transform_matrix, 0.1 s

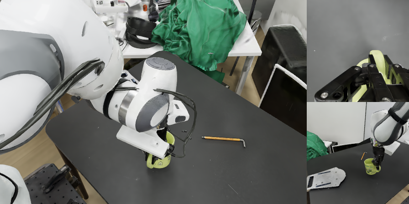R 378 41 124, -17 -8 -98, -30 95 -2, 18. Camera 94 -258 876, 45 46 -76, 71 -70 0
matrix: -0.938 -0.302 -0.173 0.378 -0.293 0.953 -0.076 0.041 0.188 -0.020 -0.982 0.124; gripper: 0.018

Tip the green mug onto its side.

matrix: -0.777 -0.475 -0.413 0.407 -0.414 0.880 -0.234 0.019 0.474 -0.010 -0.880 0.146; gripper: 0.000
